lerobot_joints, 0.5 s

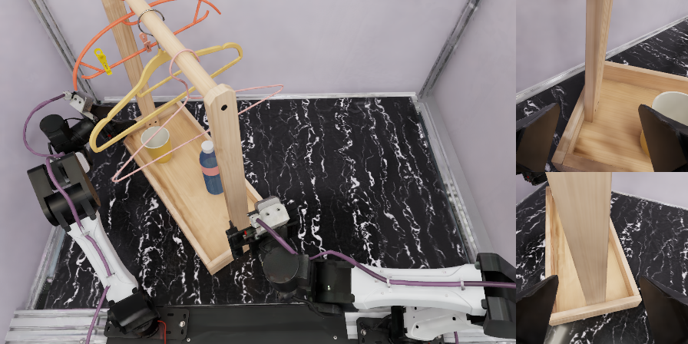R joints 84 78 55 11 57 10, 173 52 269, 89 45 -10, 45 -89 1, 86. L joints 32 134 87 51 69 -8, 548 461 142, 79 -61 3, -61 -79 7, 86. Camera -148 18 946, 54 3 -84, 4 -100 -1
{"right_j1.pos": 84.1, "right_j2.pos": 77.8, "right_j3.pos": 55.1, "right_j4.pos": 10.6, "right_j5.pos": 57.1, "right_j6.pos": 9.5, "right_grip.pos": 100, "left_j1.pos": 31.8, "left_j2.pos": 134.5, "left_j3.pos": 87.3, "left_j4.pos": 51.1, "left_j5.pos": 69.4, "left_j6.pos": -7.9, "left_grip.pos": 100}

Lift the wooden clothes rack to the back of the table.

{"right_j1.pos": 87.1, "right_j2.pos": 81.9, "right_j3.pos": 59.5, "right_j4.pos": 18.9, "right_j5.pos": 64.2, "right_j6.pos": 1.7, "right_grip.pos": 100, "left_j1.pos": 30.3, "left_j2.pos": 139.8, "left_j3.pos": 97.4, "left_j4.pos": 47.5, "left_j5.pos": 72.3, "left_j6.pos": -4.8, "left_grip.pos": 100}
